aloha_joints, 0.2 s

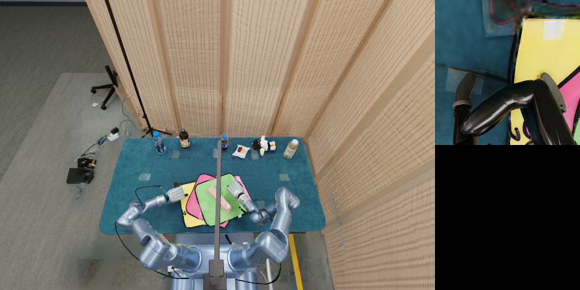R joints 58 -87 -1 -101 -41 67 -76, 398 -143 69, -1 0 -100, 74 67 0, 71, tips -33 88 121, -44 146 135, -48 85 91, -60 85 75, -70 83 58. L joints -42 -92 10 -38 117 69 5, 393 236 14, 1 -1 -100, 27 -96 2, 84, tips 36 75 131, 51 148 135, 49 82 88, 57 80 67, 73 82 57. Camera -132 4 1418, 55 -2 -83, -1 -100 1
[-0.729, -1.613, 0.181, -0.663, 2.049, 1.213, 0.082, 0.86, 0.036, 0.075, 0.131, 0.051, 0.148, 0.135, 0.049, 0.082, 0.088, 0.057, 0.080, 0.067, 0.073, 0.082, 0.057, 1.012, -1.522, -0.023, -1.766, -0.720, 1.161, -1.320, 0.68, -0.033, 0.088, 0.121, -0.044, 0.146, 0.135, -0.048, 0.085, 0.091, -0.060, 0.085, 0.075, -0.070, 0.083, 0.058]

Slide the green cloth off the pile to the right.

[-0.733, -1.614, 0.183, -0.658, 2.048, 1.201, 0.078, 0.83, 0.036, 0.074, 0.131, 0.051, 0.148, 0.135, 0.049, 0.082, 0.088, 0.057, 0.080, 0.067, 0.073, 0.082, 0.057, 1.012, -1.522, -0.023, -1.766, -0.720, 1.161, -1.320, 0.75, -0.033, 0.089, 0.120, -0.044, 0.146, 0.135, -0.048, 0.085, 0.091, -0.060, 0.085, 0.075, -0.070, 0.083, 0.058]
